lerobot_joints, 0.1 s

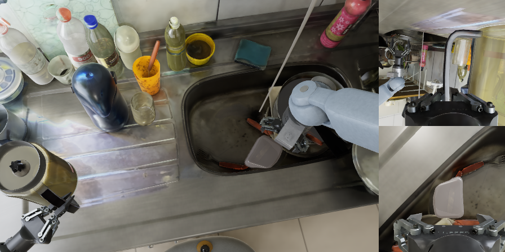R joints -102 -59 47 105 29 12 -45, 426 -256 163, -1 0 -100, 70 71 0, 103. L joints 131 -33 -81 -106 104 14 -63, 334 331 299, 61 -79 -1, 79 61 -11, 11. Camera 195 53 1112, 32 -5 -95, -16 -99 0
{"right_j1.pos": -102.3, "right_j2.pos": -58.7, "right_j3.pos": 47.0, "right_j4.pos": 104.9, "right_j5.pos": 29.3, "right_j6.pos": 11.5, "right_j7.pos": -44.6, "right_grip.pos": 100, "left_j1.pos": 130.9, "left_j2.pos": -32.5, "left_j3.pos": -80.9, "left_j4.pos": -106.0, "left_j5.pos": 103.9, "left_j6.pos": 13.5, "left_j7.pos": -63.3, "left_grip.pos": 11}

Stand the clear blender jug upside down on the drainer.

{"right_j1.pos": -102.3, "right_j2.pos": -58.7, "right_j3.pos": 47.0, "right_j4.pos": 104.9, "right_j5.pos": 29.3, "right_j6.pos": 11.5, "right_j7.pos": -44.6, "right_grip.pos": 100, "left_j1.pos": 130.1, "left_j2.pos": -31.7, "left_j3.pos": -78.7, "left_j4.pos": -104.2, "left_j5.pos": 103.5, "left_j6.pos": 15.5, "left_j7.pos": -64.1, "left_grip.pos": 0}
